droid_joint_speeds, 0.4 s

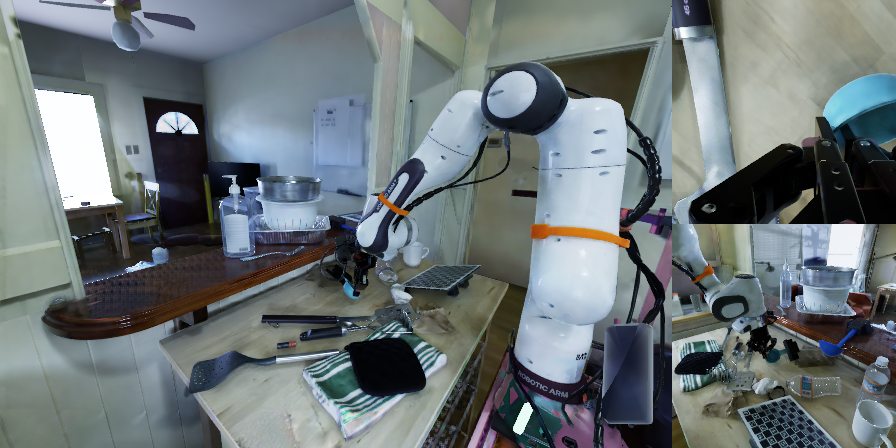R joints 4 6 -7 -146 10 164 121, 507 -29 50, 20 4 -98, 71 -70 12, 8. Camera 12 632 515, 64 -72 -27, -74 -67 2

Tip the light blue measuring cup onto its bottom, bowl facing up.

[0.16, 0.13, 0.01, 0.31, -1.15, -0.60, 0.97, 1.00]
